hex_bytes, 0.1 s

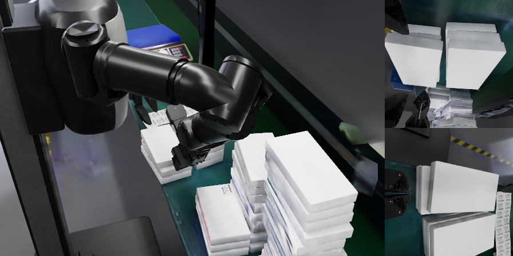R -36 841 1016, -15 80 57, 91 -12 41, 0. L -135 816 1237, 49 53 -69, 29 -85 -45, 92. Camera 926, 0 57 82, 100 0 0

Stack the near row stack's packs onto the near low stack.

7EE804834800800800FFF8037CA82880D80A7FE10E
